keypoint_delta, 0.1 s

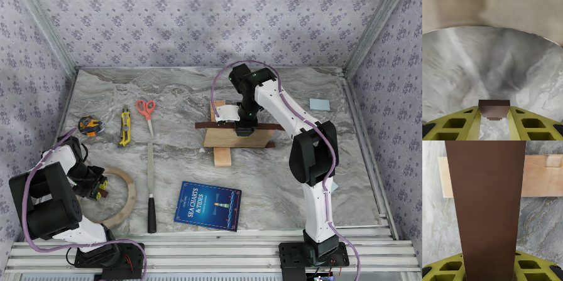R 98 845 522, -13 99 0, -5 0 100, 22. L -367 945 341, 14 99 -6, 33 1 94, 20. Camera 971, 0 87 49, 100 0 0

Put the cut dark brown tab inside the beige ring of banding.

R499503501502500518504500475 L499499501494499484507500520
